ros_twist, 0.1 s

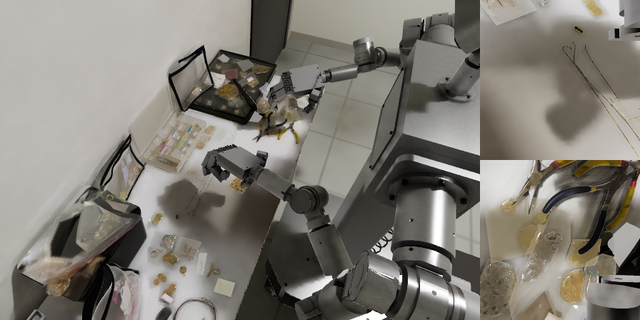R 362 -267 125, 6 -1 -100, -100 0 -6, 89, tips -59 -44 148, -87 -146 147, -62 -165 144, -6 -90 63. L 448 126 120, 2 20 -98, 100 5 3, 79, tips -58 69 138, -74 155 130, -54 184 130, -11 105 33. Camera 212 605 954, 23 -54 -81, -92 -39 0

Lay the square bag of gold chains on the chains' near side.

finished: true
